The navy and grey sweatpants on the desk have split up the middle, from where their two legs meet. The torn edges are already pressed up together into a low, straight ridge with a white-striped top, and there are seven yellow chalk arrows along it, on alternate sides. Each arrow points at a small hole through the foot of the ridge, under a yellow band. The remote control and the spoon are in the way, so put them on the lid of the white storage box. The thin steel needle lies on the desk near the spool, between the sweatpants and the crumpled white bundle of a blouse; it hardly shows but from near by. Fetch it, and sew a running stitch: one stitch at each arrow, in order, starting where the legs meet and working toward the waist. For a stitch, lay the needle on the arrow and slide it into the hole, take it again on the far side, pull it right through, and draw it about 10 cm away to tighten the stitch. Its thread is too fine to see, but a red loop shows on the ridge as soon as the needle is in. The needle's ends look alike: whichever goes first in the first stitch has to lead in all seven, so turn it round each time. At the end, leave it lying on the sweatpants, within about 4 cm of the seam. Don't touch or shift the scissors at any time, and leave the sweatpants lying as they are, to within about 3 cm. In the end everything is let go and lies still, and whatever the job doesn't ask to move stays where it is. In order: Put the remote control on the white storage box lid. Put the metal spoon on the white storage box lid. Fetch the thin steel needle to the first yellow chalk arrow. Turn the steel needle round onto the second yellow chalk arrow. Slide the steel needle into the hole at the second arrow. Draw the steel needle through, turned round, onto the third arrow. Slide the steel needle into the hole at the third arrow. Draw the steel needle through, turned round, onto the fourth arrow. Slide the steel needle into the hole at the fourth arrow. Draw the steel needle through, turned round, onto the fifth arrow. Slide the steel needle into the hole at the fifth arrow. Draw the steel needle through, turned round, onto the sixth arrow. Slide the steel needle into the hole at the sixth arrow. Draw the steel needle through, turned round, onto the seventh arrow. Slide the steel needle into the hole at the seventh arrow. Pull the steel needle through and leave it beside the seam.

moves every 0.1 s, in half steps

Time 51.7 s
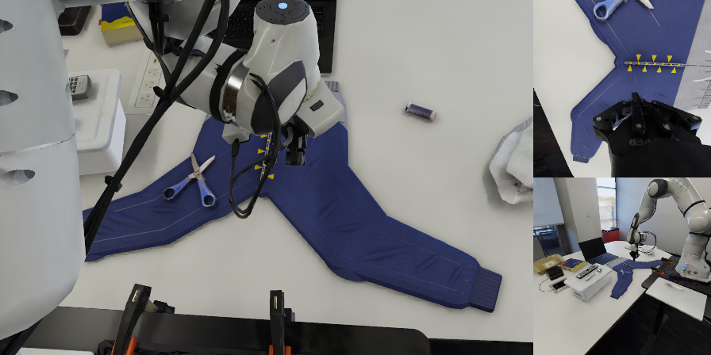C558 R486699378498600498512502599001e460539322

R502532479502508497500
R507542486503504495500
R507542490502502494500
R505538493503500492500
R502528501501500491499
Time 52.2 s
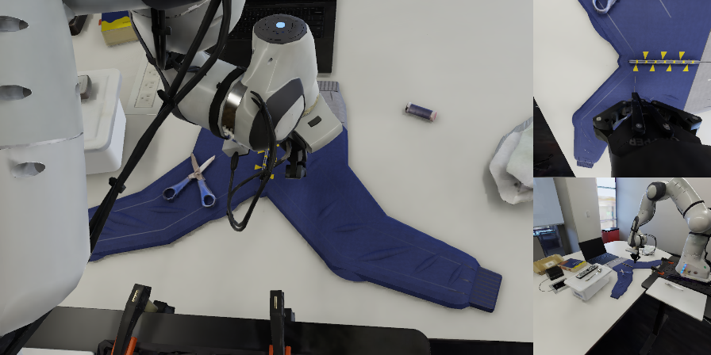C558 R486704375500600498514502599001e459542324

R501522506502500489499
R503516507502500489499
R507514505503500488499
R509512504502498489499
R511512502501498491499
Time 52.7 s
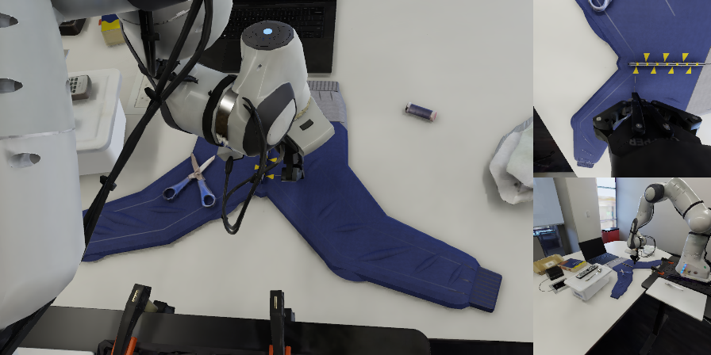C558 R485706375504600498515502599001e456545326

R511510502502500494499
R511508502
R511506502
R511506502
R511506502
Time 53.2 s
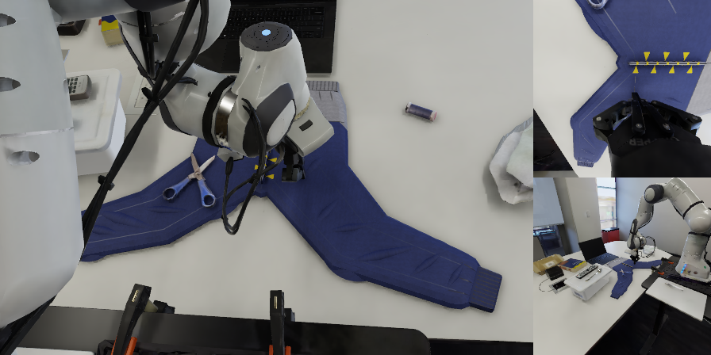C558 R486707376505600498515501599001e455545326

R509506501
R504504501
hold
hold
hold
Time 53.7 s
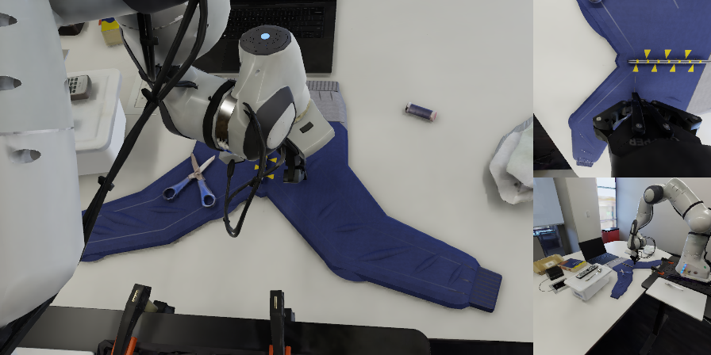C558 R487707376506600499515500599001e455546327

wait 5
R497500498
R495502497500498500499
R489502498
R484502499
R476502500
R468502500
R467502499
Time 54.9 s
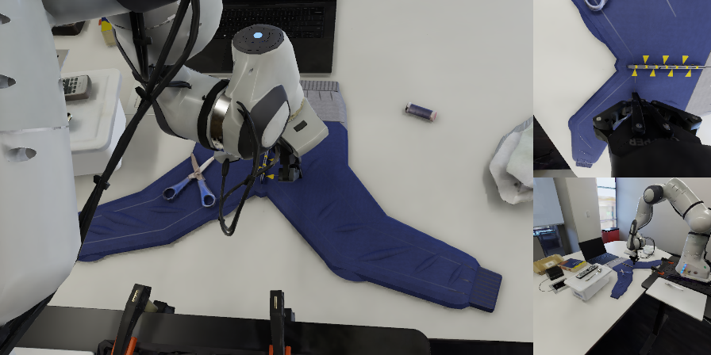C558 R484707377506600499514500599001e453546327

R467502499
R473502496
R479500495
R487500494
R494500491
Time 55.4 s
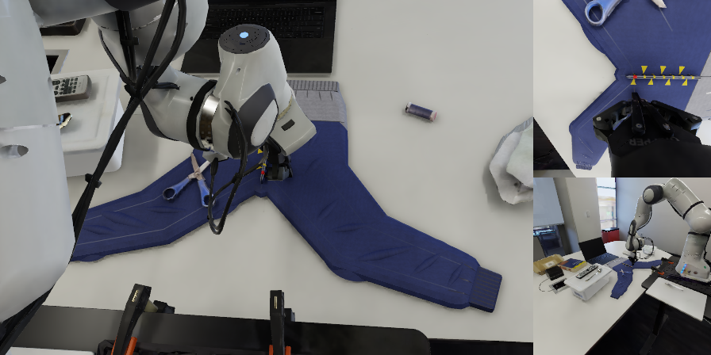C558 R480708378507600499514500599001e451546327

R496500492
R496500492
R496500492
R496500492
R496500492
R496500492
R496498495
R496498495
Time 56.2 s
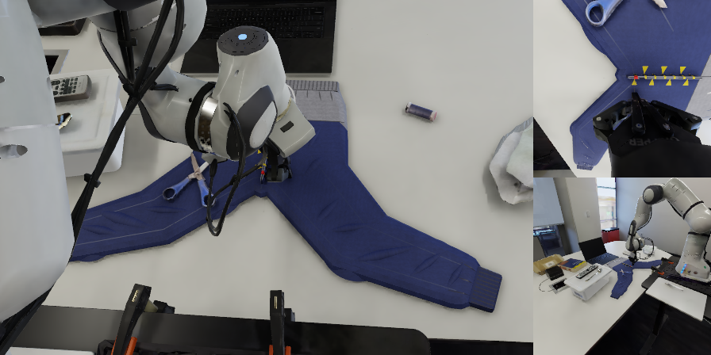C558 R480708377507600499514500599001e450546327

R496498495
R496498495
R496498495
R498498496
R498498496
R498498496
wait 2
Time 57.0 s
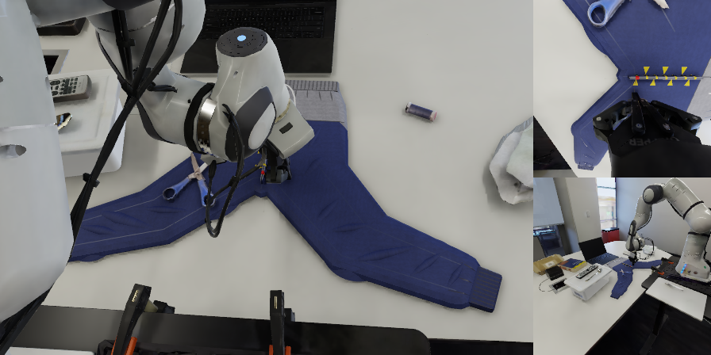C558 R479708376507600499514500599001e450546327

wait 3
R493498503
R486496503
R478496504
R469496506
R468498505
R468498505
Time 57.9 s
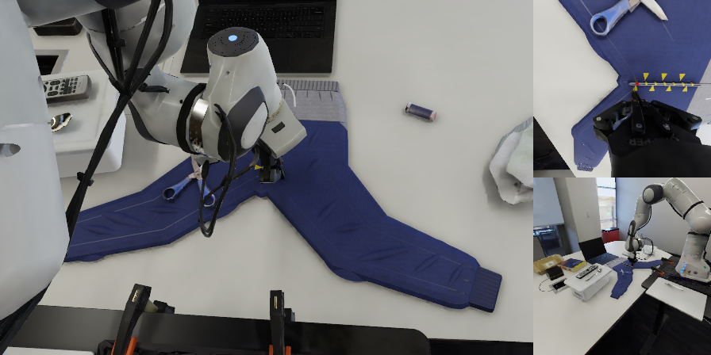C558 R476708377507600499513500599001e448546327

R476498503
R483496503
R492496502
R497496501
R499496502499502502514
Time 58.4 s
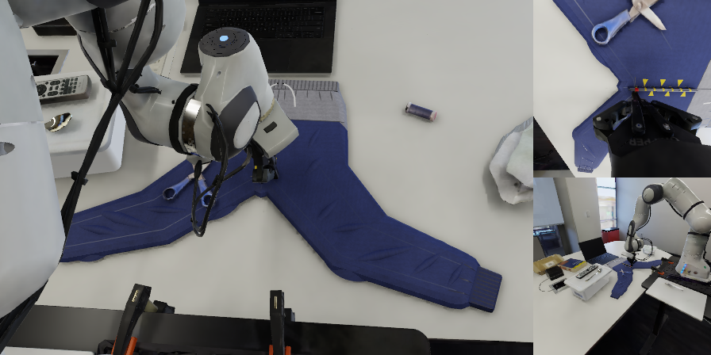C558 R473708377507600499513500599002e446546327

R499496502499502502512
R499496502500502500509
R501496503
R501498503
hold
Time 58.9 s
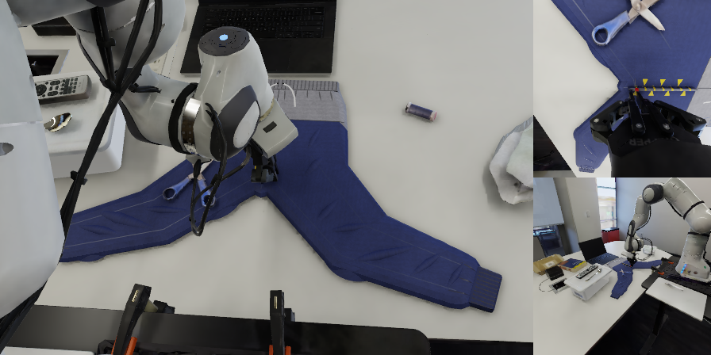C558 R473707377506600499514500599012e447545327

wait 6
R502486501499500502500
R504472501
R503460502501500506500
R503452502501500506500
R490460500500498507500
R477470499502498508500
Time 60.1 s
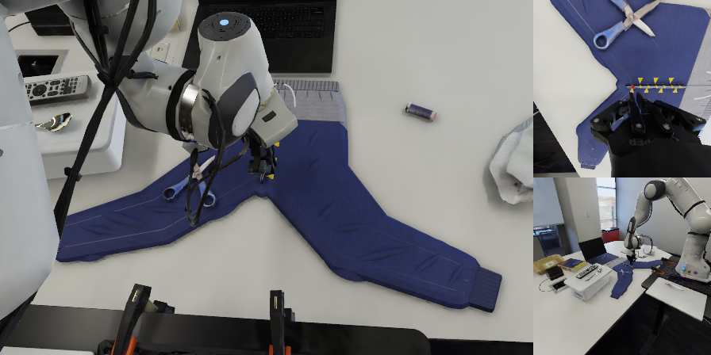C558 R472702379504600499515500599012e447541324

R460484499502496508500
R447494500502498508500
R453506502500498507500
R463512504
R482520502
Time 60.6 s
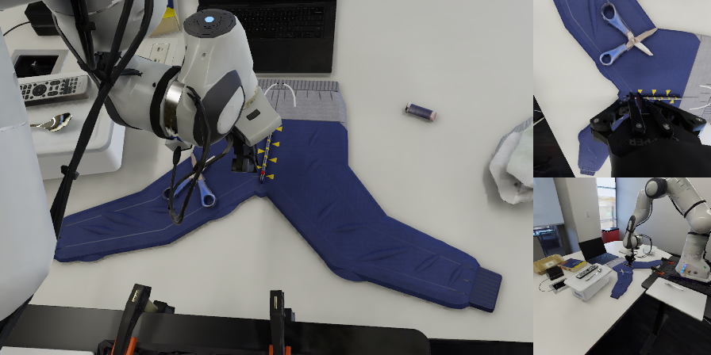C558 R464701379500600499513501599012e446539323

R493530503
R501536503
R505540503
R506540509
R507536515
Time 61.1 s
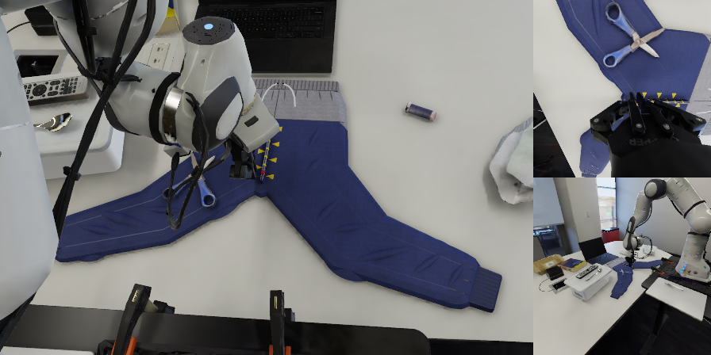C558 R463703377500600497513503599012e446541324

R506532519
R505530521
R507526522506502499500
R507526522506502499500
R507524522506502499500
